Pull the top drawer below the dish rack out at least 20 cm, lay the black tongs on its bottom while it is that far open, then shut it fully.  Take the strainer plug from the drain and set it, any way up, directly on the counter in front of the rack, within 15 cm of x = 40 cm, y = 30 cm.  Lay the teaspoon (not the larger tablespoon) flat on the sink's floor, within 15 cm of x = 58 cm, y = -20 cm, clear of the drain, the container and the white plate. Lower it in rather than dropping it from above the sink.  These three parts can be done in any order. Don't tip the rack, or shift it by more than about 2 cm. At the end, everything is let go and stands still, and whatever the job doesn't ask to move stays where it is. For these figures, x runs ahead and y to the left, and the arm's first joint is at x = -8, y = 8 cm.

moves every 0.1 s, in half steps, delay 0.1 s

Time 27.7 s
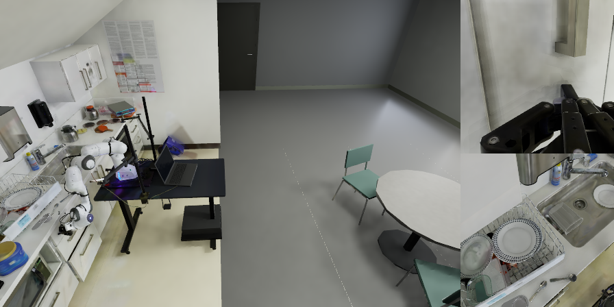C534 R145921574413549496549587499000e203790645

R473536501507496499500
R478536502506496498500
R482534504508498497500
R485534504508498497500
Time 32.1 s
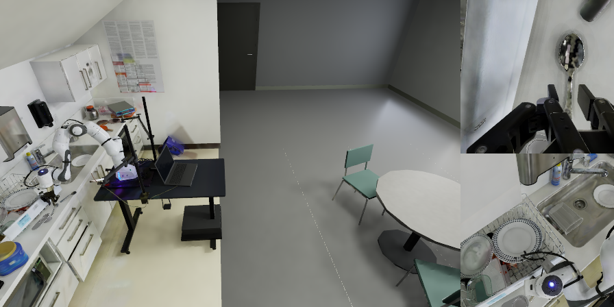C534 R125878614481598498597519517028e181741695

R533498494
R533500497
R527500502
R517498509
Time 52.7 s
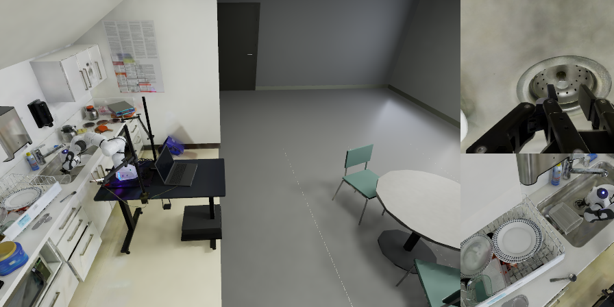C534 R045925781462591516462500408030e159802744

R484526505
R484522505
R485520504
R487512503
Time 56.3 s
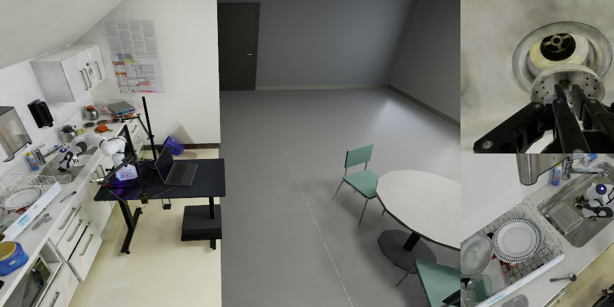C534 R039918783459590516463499407015e160802744

R605402456501494494490
R633412446500492490490
R650416438500490490490
R621428453501492494490
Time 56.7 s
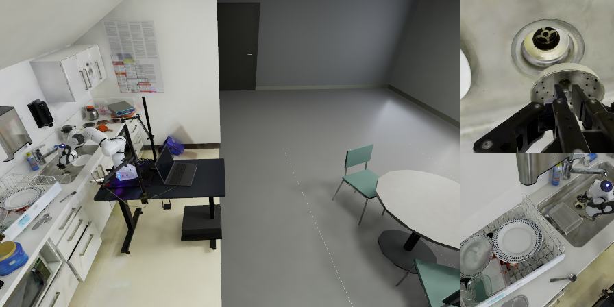C534 R048903776459590514466499406015e161778743

R624410448502490496490
R627402435503488498490
R608420446502488499490
R616416434502488499490
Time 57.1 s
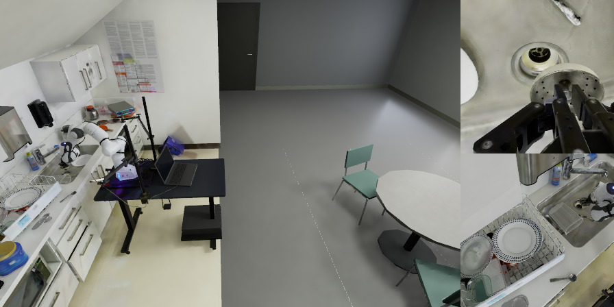C534 R059894769460591512470499405015e166763740

R612420435503488500490
R611422431501488502490
R608424430501488502490
R590436447503490500490
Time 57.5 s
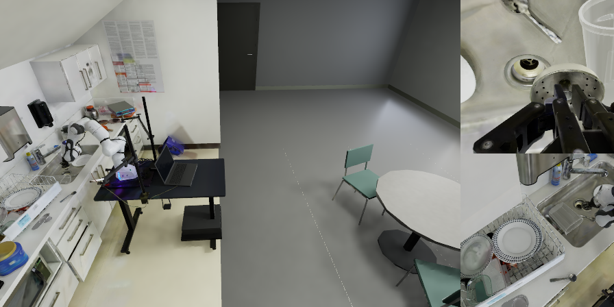C534 R070886760460591510475499403015e171751737

R588438451503490500490
R589436448502490503490
R592432443502488503490
R580442453502490503490
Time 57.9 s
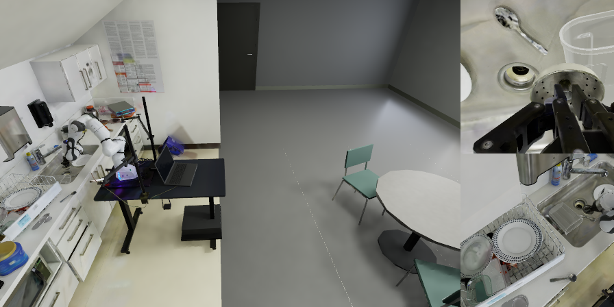C534 R078881754460591509478500402015e177743733

R583440450502490503490
R585440446501488504490
R590438439501488504490
R578446451501490504490
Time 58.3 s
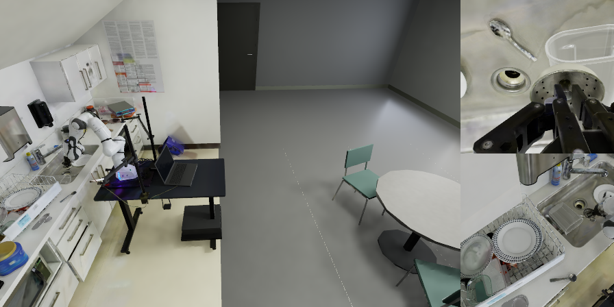C534 R087875745460591507483500401015e183735729

R581446444501488504490
R581450438501486504490
R588450431501484504490
R575456443501488504490
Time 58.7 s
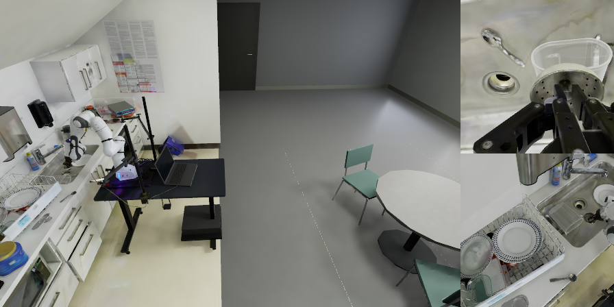C534 R095871737460592505489500401015e190730726

R575460441501486504490
R576462435501486504490
R580466427499484506490
R569468438499486506490
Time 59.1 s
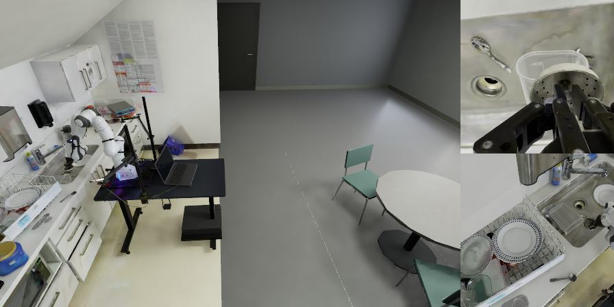C534 R102869728460592503495501400015e195726722

R569472436499486506490
R569474436499484506490
R574478426499484506490
R563478441498488507490
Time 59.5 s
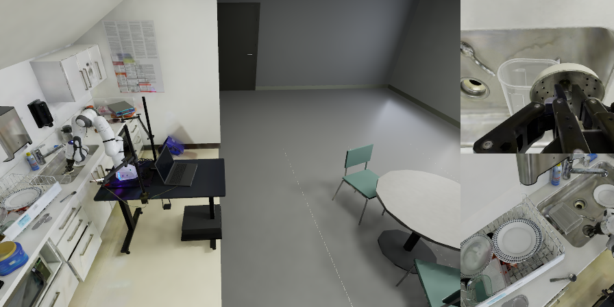C534 R110868718460592500504501400015e199724718

R562478436498486507490
R562478433498484507490
R564478426498482507490
R557478440497486505490
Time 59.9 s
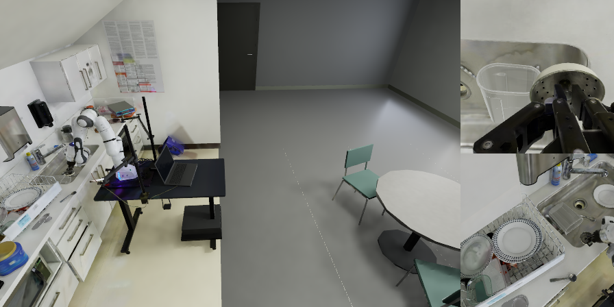C534 R116868707460592496512501401015e202722714

R553478435497486505490
R551478432498484507490
R551478416498480507490
R545480431497484505490
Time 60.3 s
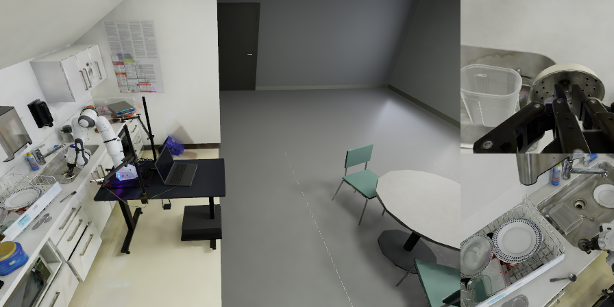C534 R121868698461592493519501402015e204722712

R542480427497482505490
R536480426497482505490
R536480416498478507490
R531480432497484505490
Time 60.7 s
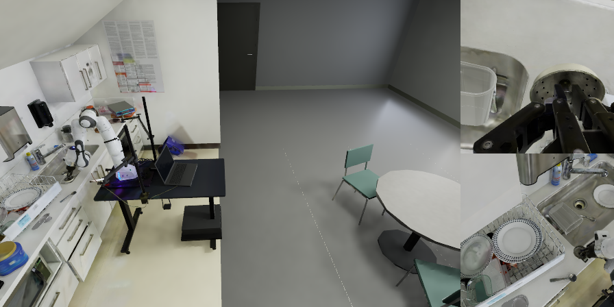C534 R125868685462592489530501405015e206721708

R523496441497486505490
R514510453497488505490
R509520457498490507490
R506524462498490507490
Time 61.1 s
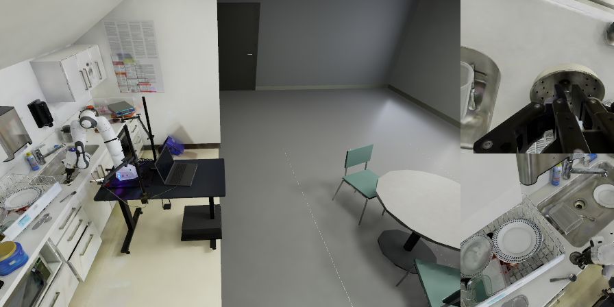C534 R128869676463592486536500407015e205722705

R502528473497494505490
R499528483498496504490
R495524491
R497520492497500505490
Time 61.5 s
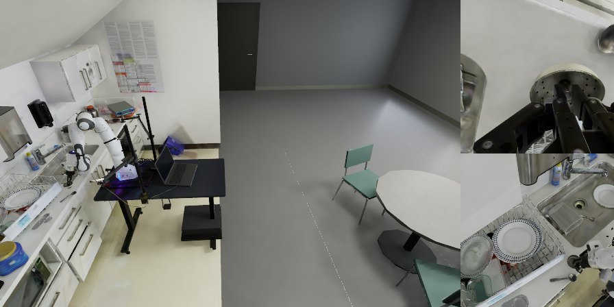C534 R128874674463592485539501408015e200725702

R497514492497500505490
R499512493497500505490
R499510493497500505490
R501510494497500505490
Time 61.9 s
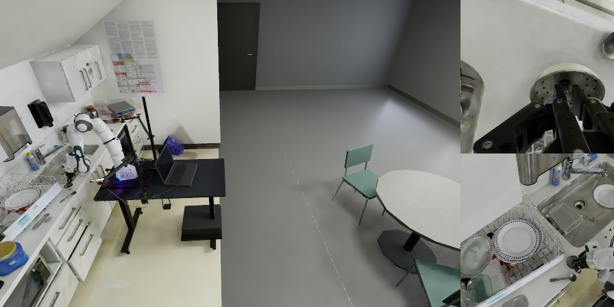C534 R128878673463592485539501408015e197727701

R502504493497500505490
R502500493497500505490
R503496495497500505490
R506496495
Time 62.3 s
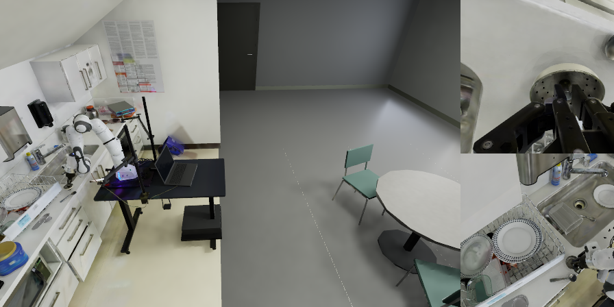C534 R127879673463592485539501408015e195728700

R506496495
R506496495
R508496497
R507496499
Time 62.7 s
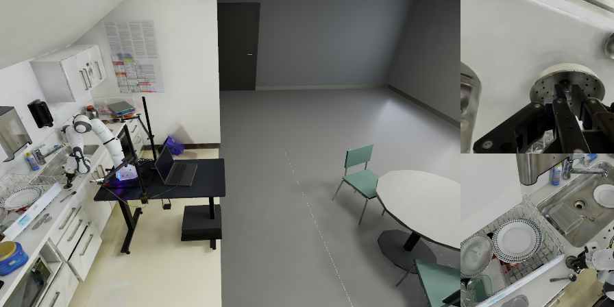C534 R127879672461591484539501408015e195729699

R508496501
R506496501
R506496501
R503496500
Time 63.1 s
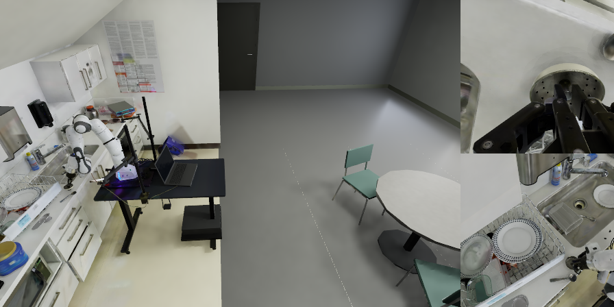C534 R128879673461591484540501408015e195729699

hold
hold
hold
hold
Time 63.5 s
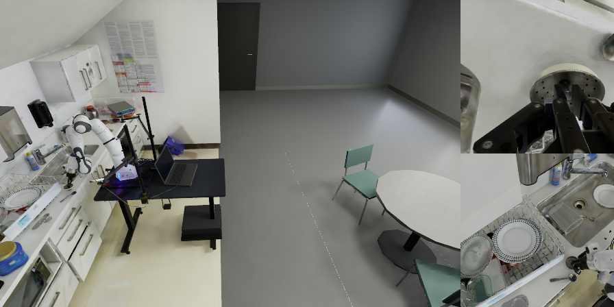C534 R128879673461591484539501408015e195729699

hold
hold
hold
hold
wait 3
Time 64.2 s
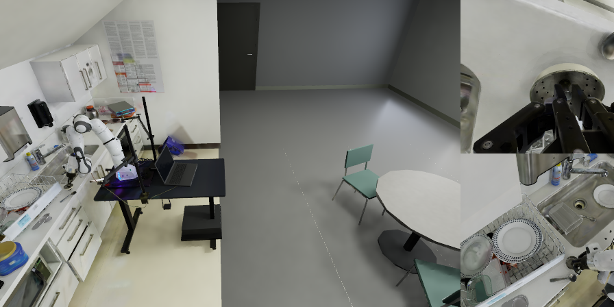C534 R128878673461590484539500408015e195729699

hold
hold
R500502500499500498516
R500502500499500498516
R500502500500500497516
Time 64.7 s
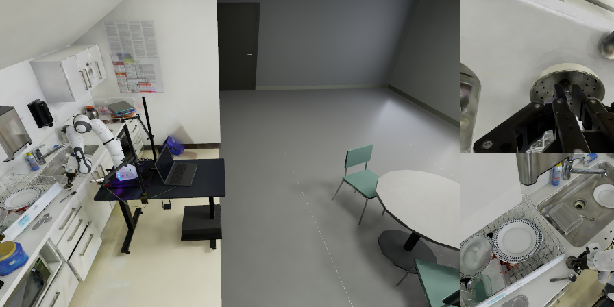C534 R128878672461590484539500408022e195728700

R501502502502500499508
R505482503
R511460507
R523430513500500500507
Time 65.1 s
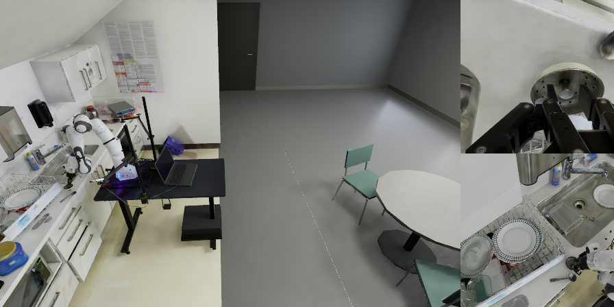C534 R128877672461591484539500408031e198727701

R534406517500500500507
R549384523500498500519
R558370528501498502514
R558376528501498502520
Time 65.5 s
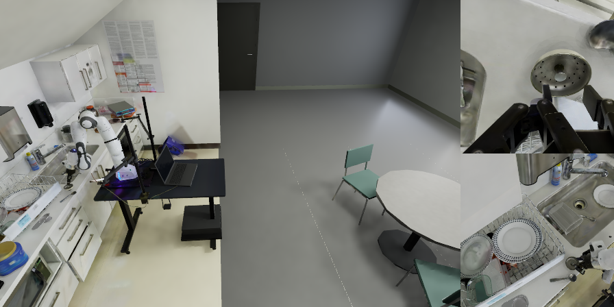C534 R131866674462591484538500408044e210721706

R557386524500498503511
R540422519500498503509
R523456520
R511482517
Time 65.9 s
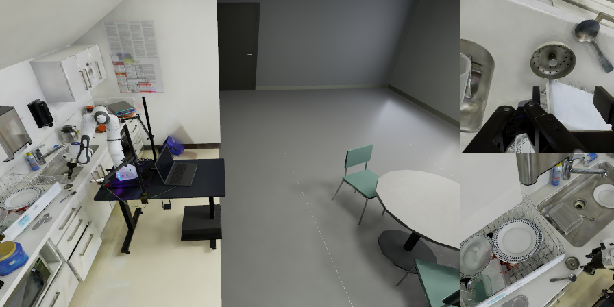C534 R139850676461591483538499408060e233715715

R503496510
R498502507
R495502504
R494500502
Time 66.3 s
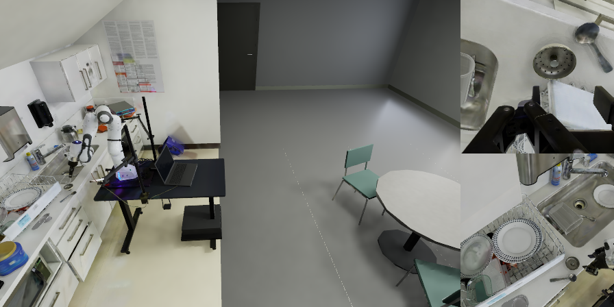C534 R140850677461591484538500408060e237715717

R494500499
R496500498
R495500497
R495500497
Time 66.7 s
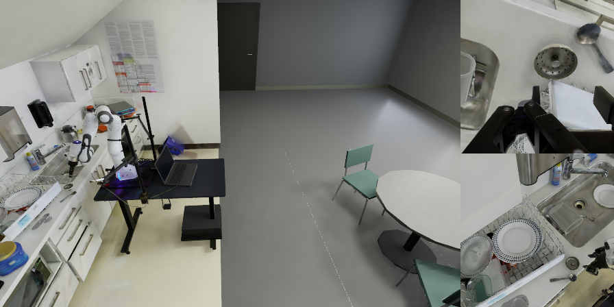C534 R140850678461591484539500408060e237715716

R496500498
R496500498
R496500498
R496502498
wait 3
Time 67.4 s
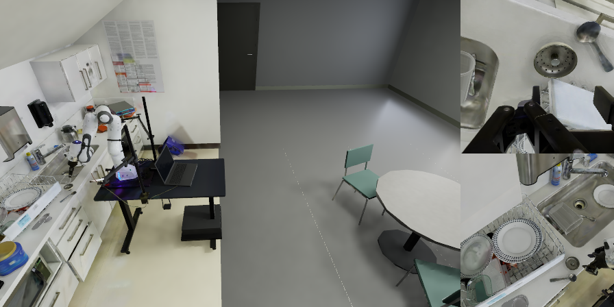C534 R139850677461591484539500408060e237715716

hold
hold
hold
hold
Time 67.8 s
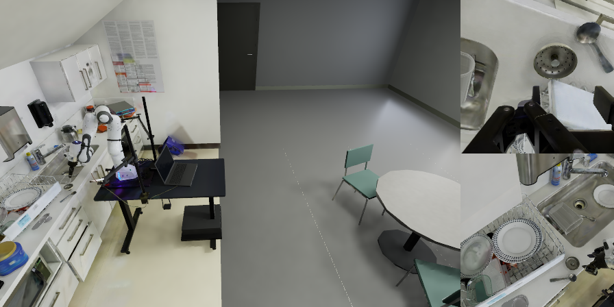C534 R139850677461591484539500408060e236715716

hold
hold
hold
hold
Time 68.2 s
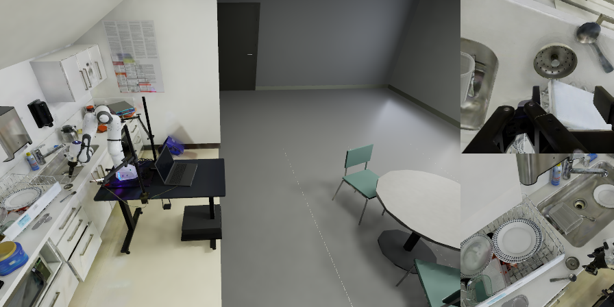C534 R139850677461591484539500408060e236715716

hold
hold
hold
hold
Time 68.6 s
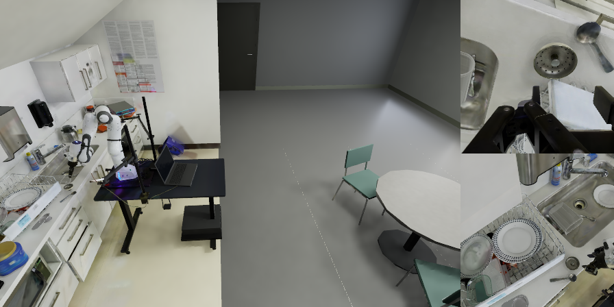C534 R139850677461591484539500408060e236715716

hold
hold
hold
